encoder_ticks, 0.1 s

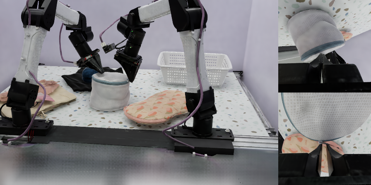R joints 42 105 85 -57 -14 -36, 256 -37 116, 0 34 -94, 99 -16 -6, 13. L joints -15 118 93 -68 35 -56, 317 93 123, -19 -54 -82, 69 -67 27, 0. Camera -948 -181 547, 92 8 -37, 9 -100 1
2531,3242,3017,1405,1886,1639,13,1873,3385,3108,1269,2441,1415,0

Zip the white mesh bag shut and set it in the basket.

2571,3210,2985,1467,1982,1870,8,1875,3395,3104,1279,2394,1421,0
